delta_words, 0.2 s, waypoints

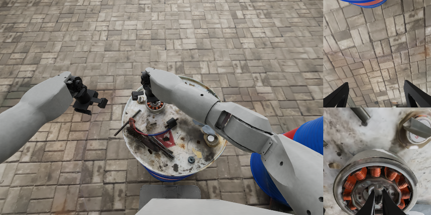R -53 778 436, 1 100 0, -21 0 98, 9. L -354 711 361, -1 100 0, -23 0 -97, 69. Base. Head 0 64. Camera 837, -1 89 45, 100 1 0

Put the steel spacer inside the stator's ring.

R right 1 down 3 tipaway 0 open 14 L tipaway 0 open 1 B500500500
